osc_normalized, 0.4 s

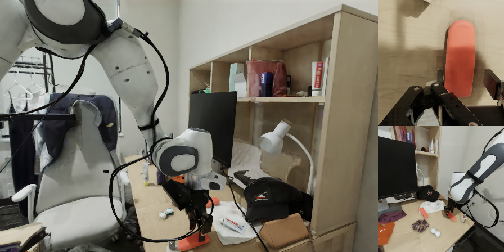R 569 -36 33, 1 -1 -100, 9 100 0, 57. Camera 234 -486 461, 54 83 -13, 84 -55 2

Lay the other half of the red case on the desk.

[0.286, 0.255, 0.113, 0.000, 0.000, 0.000, -0.28]
